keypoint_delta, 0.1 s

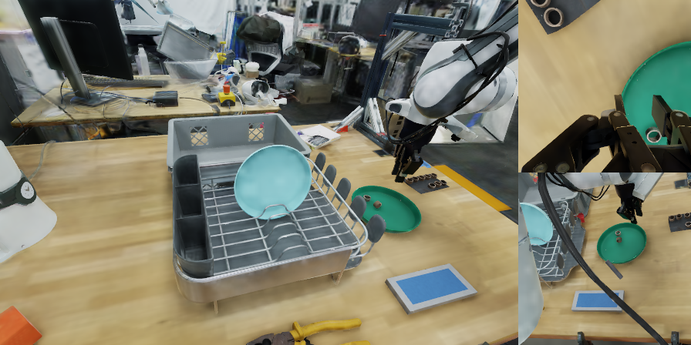R 419 402 580, 1 100 -2, -18 -2 -98, 32. Camera 480, 3 58 81, 100 -5 0

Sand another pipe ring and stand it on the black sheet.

R461503488505499503489501508
